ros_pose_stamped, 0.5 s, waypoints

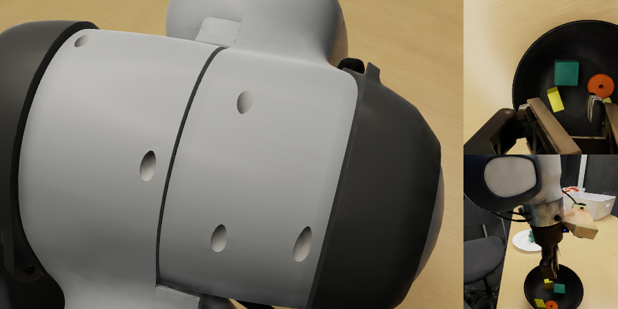R 384 -199 91, 10 -12 -99, -91 -41 -4, 51. Camera -187 2 856, 63 -13 -77, -20 -98 0
pose: {position: {x: 0.3844, y: -0.1991, z: 0.0912}, orientation: {x: 0.836, y: -0.543, z: 0.074, w: 0.022}}
gripper: {position: 0.0510}

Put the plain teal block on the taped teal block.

pose: {position: {x: 0.3827, y: -0.2156, z: 0.0846}, orientation: {x: 0.846, y: -0.526, z: 0.083, w: 0.033}}
gripper: {position: 0.0506}
